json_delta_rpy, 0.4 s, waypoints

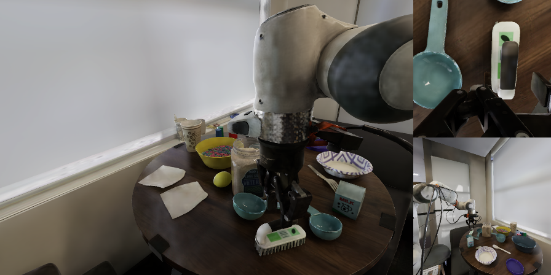R 438 315 87, -2 -1 -100, -86 52 1, 50. Camera 293 622 393, 68 -62 -38, -70 -71 -8

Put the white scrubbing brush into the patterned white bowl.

{"arm": {"position": {"x": -0.5, "y": -0.6, "z": -31.4}, "rotation": {"roll": 0.7, "pitch": -1.6, "yaw": -0.4}}}
